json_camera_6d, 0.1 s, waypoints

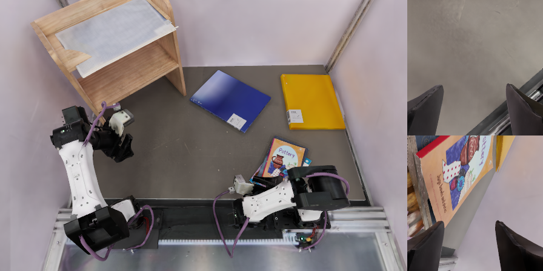R 266 173 887, 37 -51 77, 10 -81 -58, 52. L -272 39 842, 48 -3 88, 72 59 -37, 63. Camera 954, -4 -48 -87
{"right": {"position": [0.266, 0.173, 0.887], "rotation": [-0.924, -0.293, 0.246, 0.100, -0.806, -0.584], "gripper": 0.052}, "left": {"position": [-0.272, 0.039, 0.842], "rotation": [0.506, -0.810, -0.297, 0.720, 0.586, -0.372], "gripper": 0.063}}

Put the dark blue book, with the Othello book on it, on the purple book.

{"right": {"position": [0.256, 0.172, 0.868], "rotation": [-0.912, -0.339, 0.230, 0.221, -0.880, -0.421], "gripper": 0.052}, "left": {"position": [-0.272, 0.039, 0.842], "rotation": [0.511, -0.809, -0.292, 0.718, 0.588, -0.372], "gripper": 0.063}}
